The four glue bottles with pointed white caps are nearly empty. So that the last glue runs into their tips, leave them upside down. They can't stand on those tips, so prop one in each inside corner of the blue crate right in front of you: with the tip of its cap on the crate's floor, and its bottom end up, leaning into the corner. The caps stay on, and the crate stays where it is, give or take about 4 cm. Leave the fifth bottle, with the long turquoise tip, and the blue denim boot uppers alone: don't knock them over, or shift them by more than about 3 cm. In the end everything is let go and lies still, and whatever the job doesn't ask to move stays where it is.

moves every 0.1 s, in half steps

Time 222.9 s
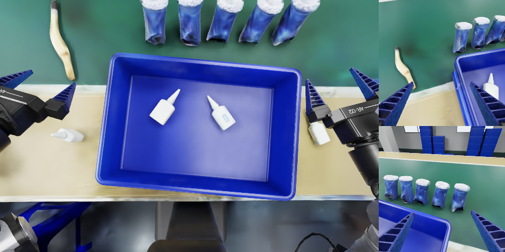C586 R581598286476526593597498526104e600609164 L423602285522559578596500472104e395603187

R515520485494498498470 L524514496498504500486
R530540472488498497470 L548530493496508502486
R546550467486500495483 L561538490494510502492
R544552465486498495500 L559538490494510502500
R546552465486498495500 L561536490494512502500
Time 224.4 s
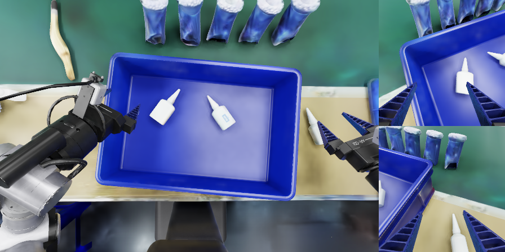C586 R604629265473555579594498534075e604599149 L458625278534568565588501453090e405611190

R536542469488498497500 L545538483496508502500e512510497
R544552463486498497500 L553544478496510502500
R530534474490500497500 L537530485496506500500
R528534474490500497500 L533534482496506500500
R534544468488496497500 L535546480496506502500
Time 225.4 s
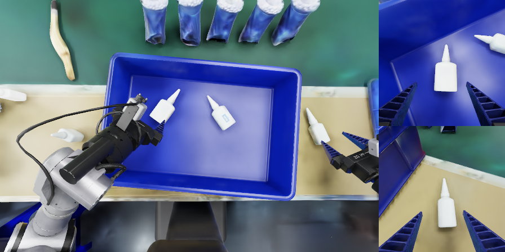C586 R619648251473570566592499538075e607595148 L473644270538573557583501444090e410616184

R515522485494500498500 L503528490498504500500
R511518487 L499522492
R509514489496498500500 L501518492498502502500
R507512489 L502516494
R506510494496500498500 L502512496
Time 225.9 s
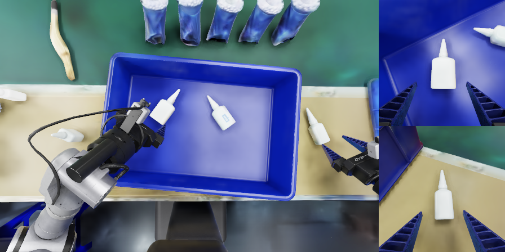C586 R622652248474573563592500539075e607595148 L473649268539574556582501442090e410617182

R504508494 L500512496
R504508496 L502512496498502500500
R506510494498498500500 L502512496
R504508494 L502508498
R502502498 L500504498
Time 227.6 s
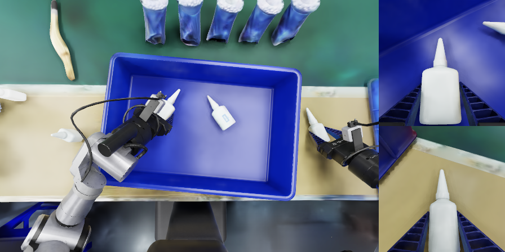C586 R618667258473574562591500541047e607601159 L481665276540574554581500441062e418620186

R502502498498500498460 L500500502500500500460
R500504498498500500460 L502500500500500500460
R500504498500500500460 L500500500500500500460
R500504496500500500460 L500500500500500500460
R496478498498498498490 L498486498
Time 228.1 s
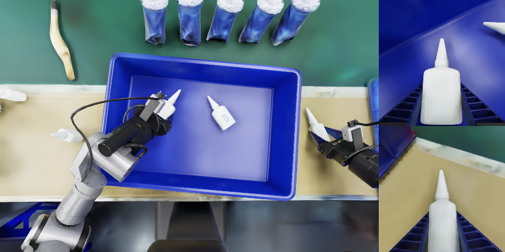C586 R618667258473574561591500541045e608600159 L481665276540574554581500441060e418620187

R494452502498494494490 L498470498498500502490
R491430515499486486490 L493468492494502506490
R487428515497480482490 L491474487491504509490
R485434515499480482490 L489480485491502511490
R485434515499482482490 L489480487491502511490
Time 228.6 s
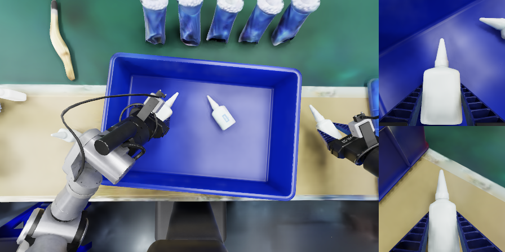C586 R615651260475580555584491553045e614592161 L478659272535581547580501439060e417618192

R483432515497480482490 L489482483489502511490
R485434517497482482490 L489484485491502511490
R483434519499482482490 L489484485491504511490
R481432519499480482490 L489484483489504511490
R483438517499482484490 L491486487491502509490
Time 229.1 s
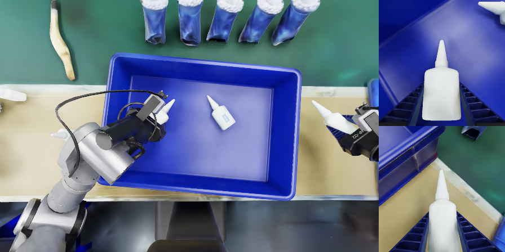C586 R611636264479585548572480567045e620581167 L475656267527589537578502437054e417615199

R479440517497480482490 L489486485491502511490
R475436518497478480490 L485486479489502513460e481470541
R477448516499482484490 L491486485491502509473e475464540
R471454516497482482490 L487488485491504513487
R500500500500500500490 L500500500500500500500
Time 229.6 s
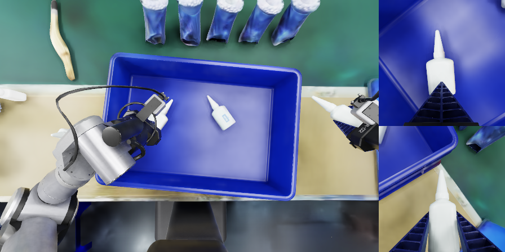C586 R606624267485589543558473577045e624571175 L472653263520593529577503436000e414610207

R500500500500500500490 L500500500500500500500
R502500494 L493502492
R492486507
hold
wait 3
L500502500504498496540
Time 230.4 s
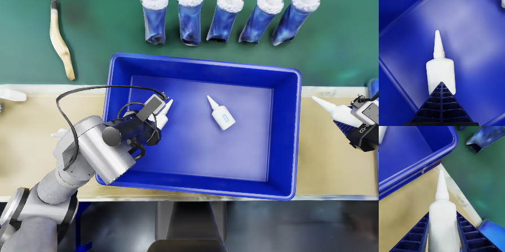C586 R606624267485590542558473577045e624571175 L472654263520594529577503436005e414610206

L502504502509498491540
L500506500513496487540e462496467
L500506500515496485540e459494459
L500510498515496487540
L502510500515494485531
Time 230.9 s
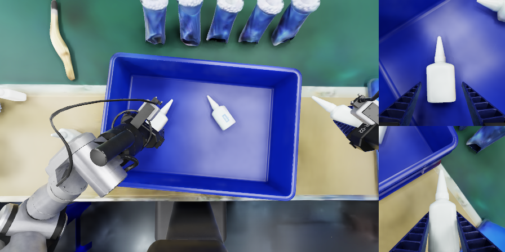C586 R606624267485590542558473577045e624571175 L473655264530586542579502439080e407611196

L502512500513496485515
L500514502511496489500
L500524504508498493500
L504532506504500496500
L502538506
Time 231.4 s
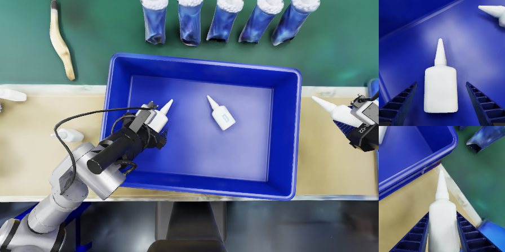C586 R606624267485590542558473577045e624571175 L474661265535580549581500441089e406613187

L504536506
L502526504500500500488
L502518502500500500488
L500510500500500500460
L500504498500500500460
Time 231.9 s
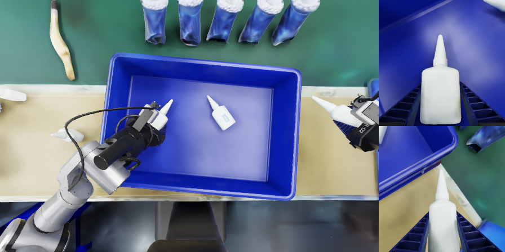C586 R606624267485590542558473577045e624571175 L474666266535580549581500441063e407614186

L500502500500500500460
L500500500500500500460
L500500500500500500460
L500500500500500500460
R492484507498494494490 L498484496498500502490
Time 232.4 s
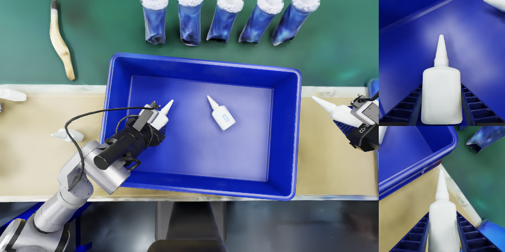C586 R606623267486590541557473578045e624570177 L474665266535580548581500441060e407614187

R483466511497486488490 L497466492494502504490
R467458518497478480490 L493456484487504513490
R453462519494474474490 L486460475479506521490
R445474522494472474490 L486464473480506523490
R445488522494470474490 L484468475480506523490
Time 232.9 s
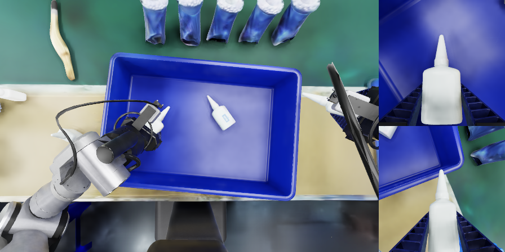C586 R595615271495594535534468589045e623558190 L470657259522592532579503438060e408610200

R445500522494470474490 L484470473477508522490
R441504522494472474490 L480472473477506522490e503452574
R441512522494472474490 L478474473476506524490e499444574
R444514524494470476490 L472476476478508526490
R447520522494470476490e463504567 L476476474478506524490
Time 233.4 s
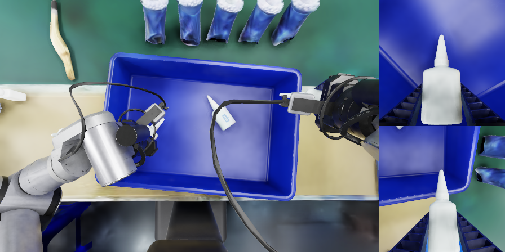C586 R582618277509595531502469595045e615564210 L465651250504600509574503433060e411598218

R451524521494472474490e460494561 L474476474478506526490e499408570
R455530519494472474490 L472476476478506526490e508412564
R459534519494472474490 L472476476478506526490
R467538518492472474490 L474478476478504526490
R469540518492472474490e459496543 L476480474478506524490
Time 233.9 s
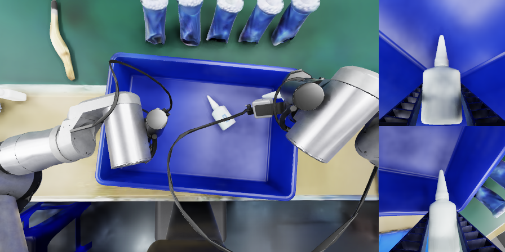C586 R571626282524592530471478593045e604566223 L459646242482597486570503428060e414579232

R477544518494474474490e462488537 L474484474478506524490
R485544521494472474490 L474486474476506526490e538446531
R495546516492474476490 L476490476478506524490e540456527
R501540514495478480490 L481494481483504519490
R503534512497484484490e483486515 L485498483485502515490
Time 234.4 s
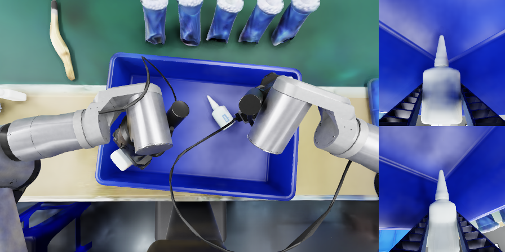C586 R569637286536588532447491584045e596567230 L454643234463588469566501425060e423570238

R505526510497488488490e485474515 L487498487489502513490e525480512
R511518509497490488490 L489498493493502511490e521476511
R511516507497492490490 L492498495493504509490
R504514506500492494490 L494500494494502506490
R502512506500494496490e493476509 L496500494494500504490
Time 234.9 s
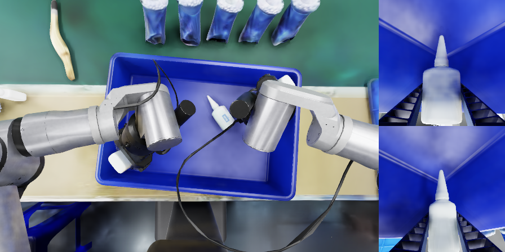C586 R570641288540585534440497580045e594564232 L452643232456582464564501423060e428567240

R502514504498494496490e489470511 L496498494494500504490e515470507
R509506507500494494490 L493500492496502504490e519462509
R506510506500496494490 L492498501498502506490
R504508506500496496490 L496498496
R500506502e492486505
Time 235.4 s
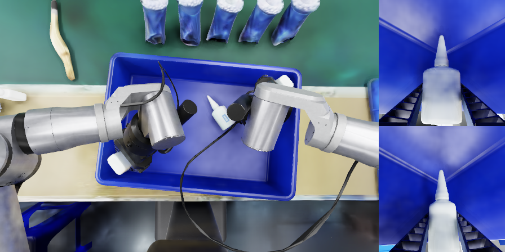C586 R571643289541584534437500577045e592561233 L451643231453579461564500423060e431563241

Re494484504 Le506484504
Le506484504
hold
hold
hold
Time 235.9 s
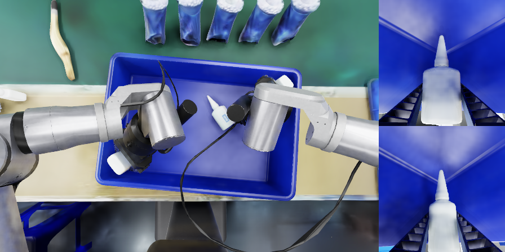C586 R571643289542584535436500577045e592560234 L450643231453579461564500423060e431562241

hold
hold
hold
hold
hold
R502504500 L498504498
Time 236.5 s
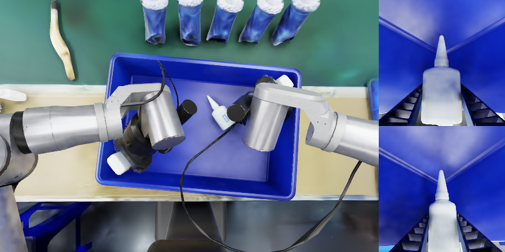C586 R571643289542584535436500577045e592560234 L450643231453579461564500423060e431561242

R502508500 L498508498
R504512502 L496512498
R502512500 L498510498e516476505
R502510500e490486507 L498510498e520472505
R502512500e490484507 L494506504
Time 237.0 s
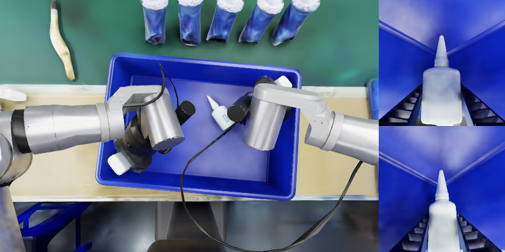C586 R572646289541584535436499577045e591559234 L450645230453579461564500423060e433558242

R504508502 L496510498
R502508500 L500508498
R500508500 L500510498
R500512498 L500510500
R500514498 L500512500e510500501
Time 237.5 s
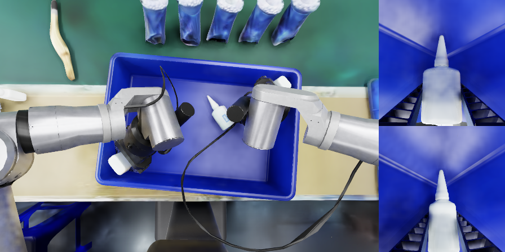C586 R572648290542584535436499577045e590559235 L449647230453579461564500423060e433559242

R500512498e490492507 L500510500e512498501
R500500500 L500500500
R500500500 L500500500
hold
hold
hold
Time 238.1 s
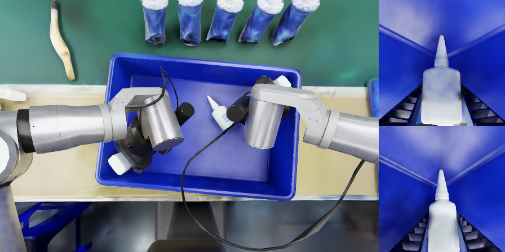C586 R572648290542584535436499577045e589557235 L449648230453579461564500423060e434558242

R500502498500500500514 L500502500500500500514
R500502498500500500513 L500502500500500500514
R500502498500500500511 L500502500500500500511
hold
hold
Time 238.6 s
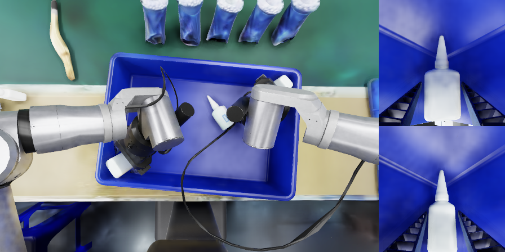C586 R572648290542584535436499577057e589557235 L449648230453579461564500423073e434558242

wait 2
R494474494 L504486504
R485448489 L509474507
R477444488505506508500 L515462513
R473458484505514514500 L515454515
R477482482503520520500 L517450517
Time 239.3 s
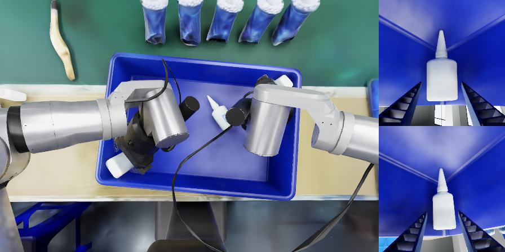C586 R568639286538586533443494582057e591553234 L452640232453579461564500423073e435554242

R477498486504522526500 L517450515502496500500
R479508483504524528500 L513450515502494500500
R477508484504526528500 L507448518502492498500e504452494
R477508484504524526526 L491454521502490498513e493450492
R479506483504524526526 L478460528504490500513
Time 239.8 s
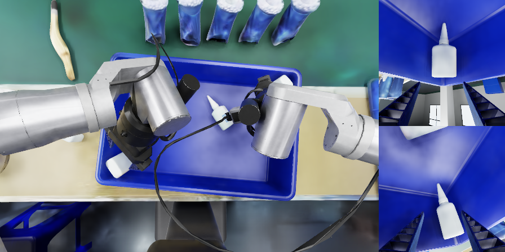C586 R562641281524593529466480592075e595553231 L453627236456580459568500427081e435545241

R479508481502524528514 L466472524504490500507
R479508483504524528500 L457482523504490498500
R479508485504526526500 L451490521502492498500
R479508483504524526500 L451494519500492500500
R479506483504524526500 L451498519500490500500
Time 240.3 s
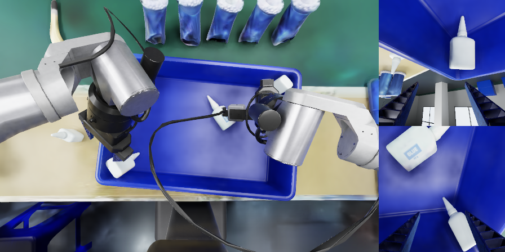C586 R557644277507596529494472596082e601554227 L442624242460581457574500433085e426542238

R479508483504524526500 L451500519502490500500
R479508485504524528500 L451500519502492500500
R481508483504524526500 L451502517502492498500
R481506483504524526500 L451504517502490500500
R477508484504524528500 L451506519502490500500
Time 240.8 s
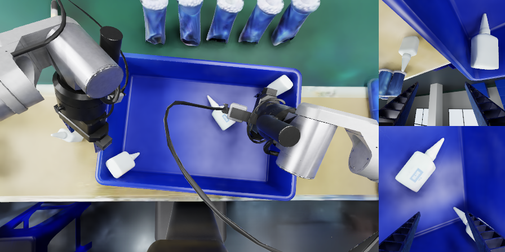C586 R551646272490594532524471593082e607556220 L429625247464582456579501438085e419543236

R481508483504524526500e524518472 L453512519502492498500
R479508481502524526500e522520472 L453516519502490498500
R479508483502524528500 L457520519500490500500
R481508483504524526500 L457524519502490500500
R481508483504524526500 L459528519502492498500
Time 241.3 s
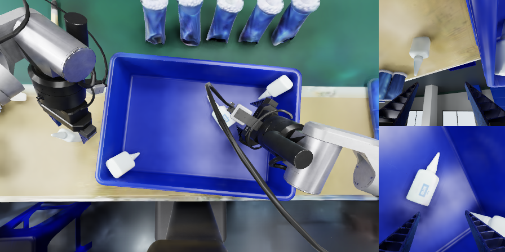C586 R546649268476589539551477583082e613560213 L418630252469583454583500444085e415546235

R479508481504524526500 L459530517502492498500
R481508481504526526500 L461532519502490500500
R479508479502524526500 L463532519502490500500e496540502
R489504489501512514500 L479520510500494500500e496528500
R491504493503510512500 L486518505500494498500
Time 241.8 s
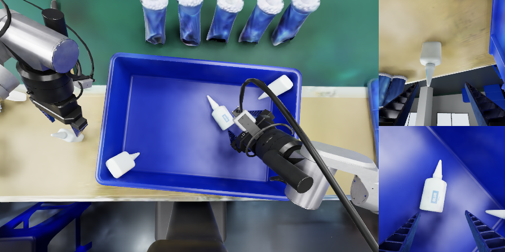C586 R541651264467582547569487571082e616564207 L409637256472584453587501450085e414553235

R488502495503516518500 L481518511
R489506487501516516500 L477520512502494500500
R494500494501508508500 L488512507
R494502494500506506500 L490510505
R494500498503508508500 L488510507500498498500
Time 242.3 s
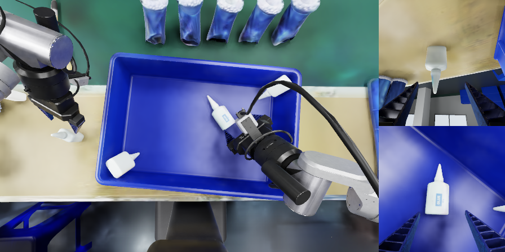C586 R539652263464578552578494563082e617567204 L406640258474585453588500452085e415557236

R494502494501506508500 L488510505
R494500496501506508500 L490508505500496500500
R494500498502506506500 L492508505
R494500498502504506500 L492506503
R496500498500506506500 L492506503500498500500
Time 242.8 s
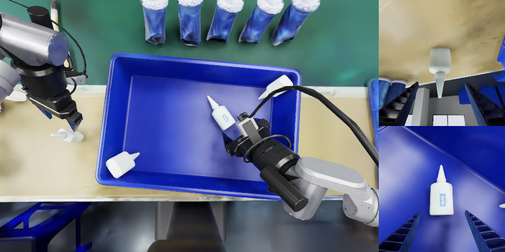C586 R538652261462575554581499559082e618569202 L403642260475585453589500454085e417559237

R498500498500506506500 L492508503
L496504502
hold
R500496504
R500496504
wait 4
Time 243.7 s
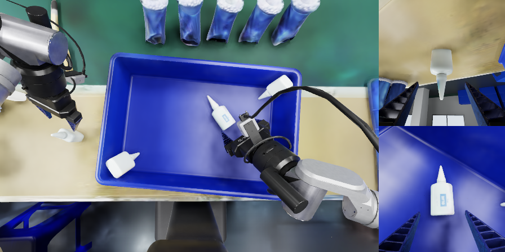C586 R538652261461574555582500557082e618571201 L403643260476585452589500455085e417561237

R491518513 L495520488
R482536525 L488540475500504500500
R478550532 L483556463
R478554536 L485560463
R480548531 L486552467500502500500
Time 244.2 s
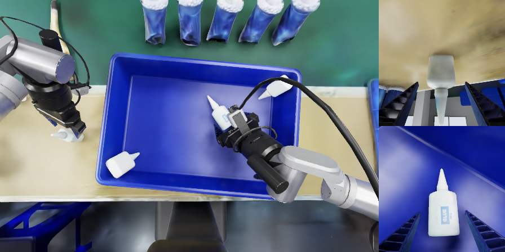C586 R532662268461574555582500557082e613580206 L400654254475585453588500453085e412563234

R488536523500500498489 L488536475500502500486e477522484
R491528515500500498489 L493528482500502500486e483524487
R494516506500500500460 L501518490500500498460
R498508500500500500460 L502506496500500498460
R502504498498500500460 L500500500500498500460
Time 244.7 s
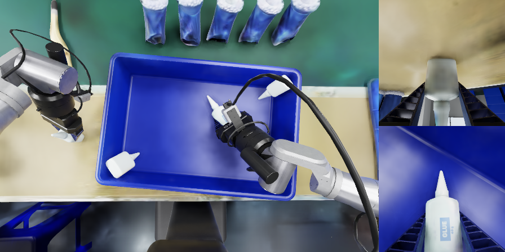C586 R530666272461573556582500558055e610584208 L398659251474585454588500452056e409566232

R502504498498500500460 L500500500500498500460
R502504498500502498460 L500502500500500500460
R502504498500502498460 L502502498500500500460
R503488492496500498490 L502486500504498500490
R505470490494500496490 L502472500508496497490
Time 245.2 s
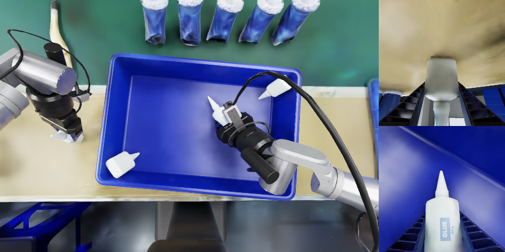C586 R531664270463575554582500557055e610582209 L398657250475585455588501453056e407564230

R515464479489498491490 L502480502522494494490
R520466467481498485490 L504494500532492494490
R525472462479498483490 L504498496534492494490
R522472464481496483490e499470516 L508500497534490494490
R526478464479498481490e495478516 L508500495534490494490
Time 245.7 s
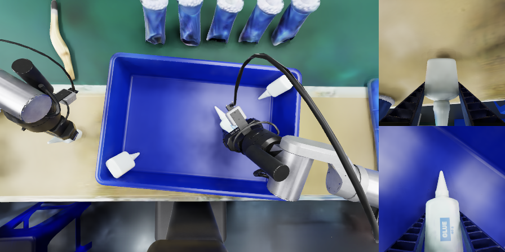C586 R537658260473589538581500558055e611572213 L398656251482596480593509464056e392553218

R522474468479498483490 L506502496534492494490
R524476468481498483490 L506504494532492494490
R524478468481498483490 L508504493532490494490
R524478466479498483490 L505504492532490494490
R524478468481498483490 L505506492532490494490
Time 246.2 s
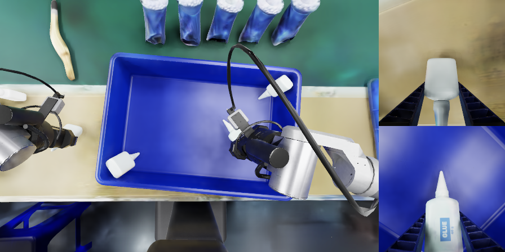C586 R544653250488598518580499559055e608567218 L398656251487599510596514477056e384546202

R524478468481498481490 L505508492534490494490
R524480466479498481490 L505508490532490494490
R526482466479498483490 L505508488532490494490
R528484464479498483490 L507508489532490494490
R528484464479498481490 L507510485530490492490
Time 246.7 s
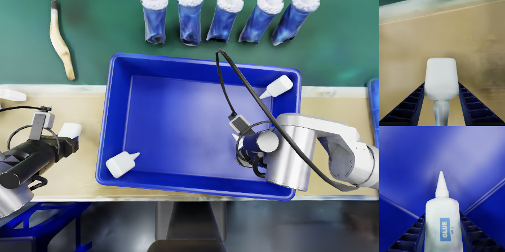C586 R551648240503600497579499561055e604564223 L399657251490591540599515492056e380544190

R526484464479498481490 L505510488532490492490
R526484464477498482490 L503510486532490494490
R528486464477500482490 L505512486530490494490
R528488464479500481490 L503516486530488494490
R527490462479498481490 L503516488530488494490
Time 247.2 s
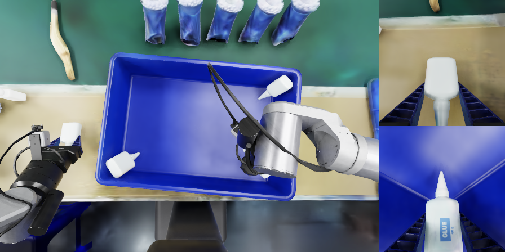C586 R558645229520595476578499562055e599565228 L400659251489575566599509506056e379548188

R515494479487498489490e485476515 L501512486516494497490
R513498483489500491490e485472515 L497512490514494497490e495534492
R521498481487500489490 L496508498522492496490e495544492
R518500477485498489490 L497514492518492497490
R511498487493498492490 L498510494510496499490
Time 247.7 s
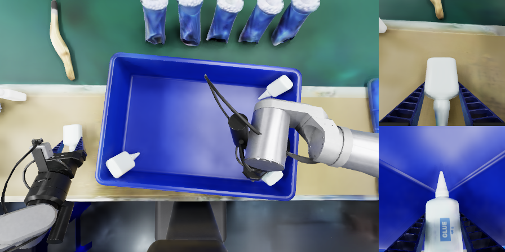C586 R561644224528590466578500563055e595562231 L400661249487563576599504513056e378557188

R509500489494500494490e487476511 L498506496508496499490
R509500487492500495490e483472513 L498506498510496499490
R514500493495500492490 L500508498510496499490
R509502491496498494490 L498506496508496499490
R507500491494498494490 L498506498508498499490
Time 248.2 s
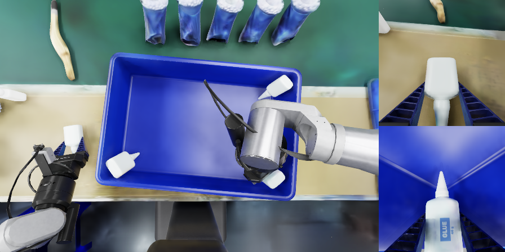C586 R563645221532587461578500563055e593560233 L400662249486557581599502516056e378563188

R507500489494500494490e485484511 L496506498508498499490
R507502489494500494490e485480511 L498506498508496497490
R508500497 L498504498506498500490
hold
hold
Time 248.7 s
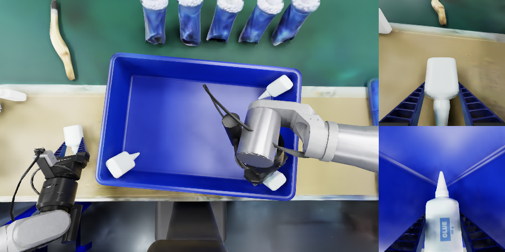C586 R564645219534584458577500563055e591558234 L400663249485553583598501517056e378566188

hold
hold
R502504500 L500504500
R502508498 L500508500
R502510498 L500510498
R502508498 L498506498
